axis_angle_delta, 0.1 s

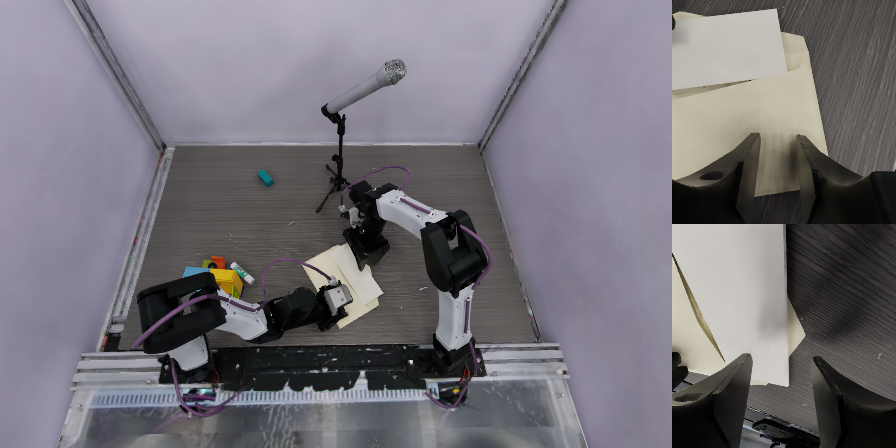R 269 -122 34, -13 18 -98, 47 -86 -22, 45. L 140 -49 25, 33 -84 -43, -93 -36 0, 30. Camera -145 -3 951, 51 -3 -86, -2 -100 2

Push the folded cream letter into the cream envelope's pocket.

right position: -0.7 1.5 -0.1; rotation: -0.84 -0.45 -0.31 4.5; gripper: 4.5
left position: -0.5 1.0 -1.7; rotation: 0.94 0.35 0.00 4.3; gripper: 3.0
